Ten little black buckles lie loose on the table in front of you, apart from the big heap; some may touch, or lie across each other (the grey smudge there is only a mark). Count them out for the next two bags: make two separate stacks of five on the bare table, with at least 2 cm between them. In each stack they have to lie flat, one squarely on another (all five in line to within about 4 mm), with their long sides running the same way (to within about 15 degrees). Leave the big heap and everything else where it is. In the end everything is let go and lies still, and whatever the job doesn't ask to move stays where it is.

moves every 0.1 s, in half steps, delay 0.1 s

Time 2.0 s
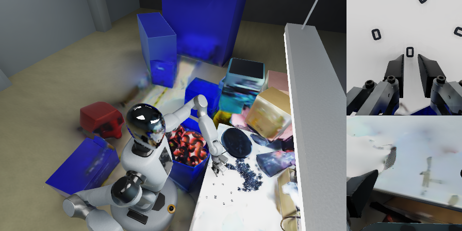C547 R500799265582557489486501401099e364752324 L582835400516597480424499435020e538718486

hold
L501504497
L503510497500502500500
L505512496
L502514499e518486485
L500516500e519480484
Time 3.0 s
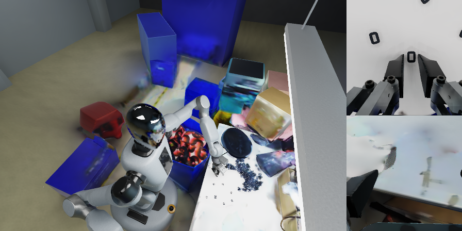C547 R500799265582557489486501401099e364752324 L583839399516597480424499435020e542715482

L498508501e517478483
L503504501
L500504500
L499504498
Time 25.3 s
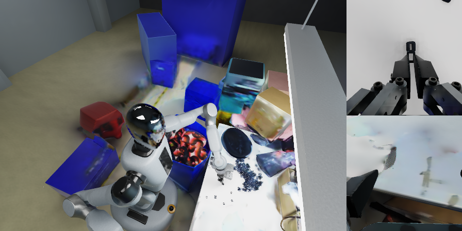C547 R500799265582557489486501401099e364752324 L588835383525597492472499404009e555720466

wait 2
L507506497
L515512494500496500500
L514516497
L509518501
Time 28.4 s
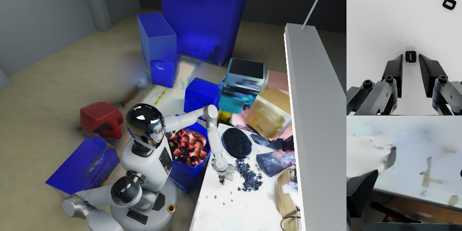C547 R500799265582557489486501401099e364752324 L591838382525597492474499403022e556722464

hold
L500492500
L500484500
L497476493500508500500
L493472483500518500500
L483480468500540500500
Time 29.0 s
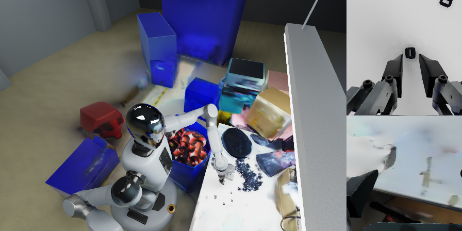C547 R500799265582557489486501401099e364752324 L590835382524597492470499405022e555720465

L473492459500556500500
L460500451500570500500
L456498442498580501500
L453502441498582501500
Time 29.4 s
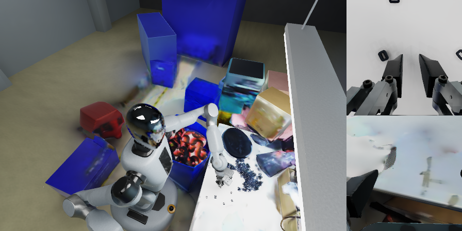C547 R500799265582557489486501401099e364752324 L584834373518597482431499428022e557718463

L458506443500582500500
L462512453502572499500
L472510457502562499500e529460437
L482508471500542500500e524456441
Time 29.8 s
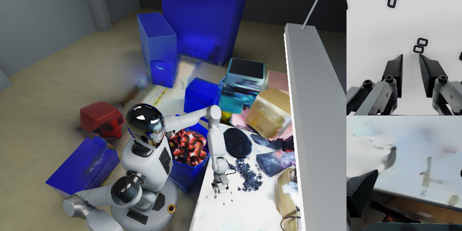C547 R500799265582557489486501401099e364752324 L575835363506597475404499473022e560715457

L497504482499526498500
L502504495501512497500
L502500495e504490488
L505496496
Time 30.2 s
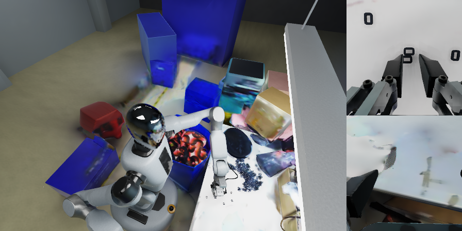C547 R500799265582557489486501401099e364752324 L572837359500597474400499495022e563710449

L505496496
L503498497
L503498497
L503498497
hold
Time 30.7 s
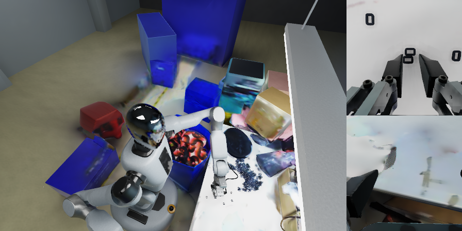C547 R500799265582557489486501401099e364752324 L572837359501597474400499495022e564709448

hold
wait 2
L499508496
L499516492
L495520493e509486469
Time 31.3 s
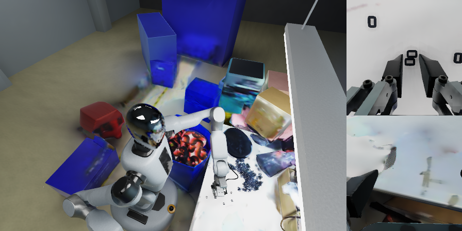C547 R500799265582557489486501401099e364752324 L573837358501597474400500495022e564708447

L499516496e510476464
L505510502
L503508503
L498506501e504480477
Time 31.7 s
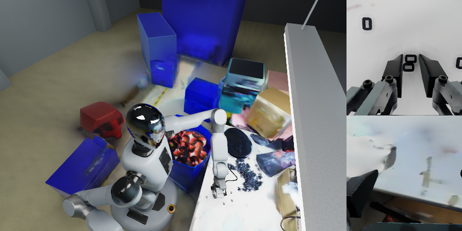C547 R500799265582557489486501401099e364752324 L573840357501597474400500495022e565706441

L496504501e505472470
L500504504503500501486
L500504506501500502486
L500504506500500500490
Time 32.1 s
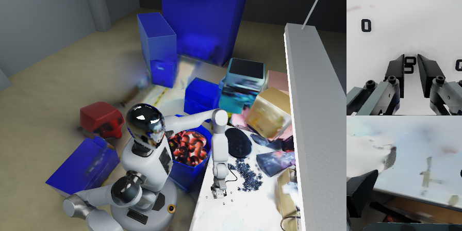C547 R500799265582557489486501401099e364752324 L573840356500597474400499495016e566703438

L499502503
L496502501
L496502501
L496502501501500502505
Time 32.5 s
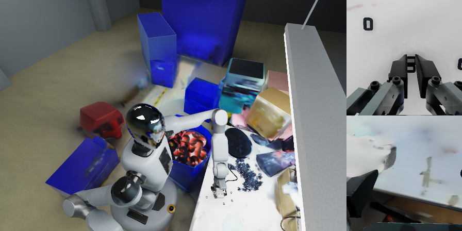C547 R500799265582557489486501401099e364752324 L573841357501596474400499494013e566703439

L496502501
L496494501
L496486501
L501472497500492500500
L506460493499484498500e496460495
L511464485497466499500e498470490
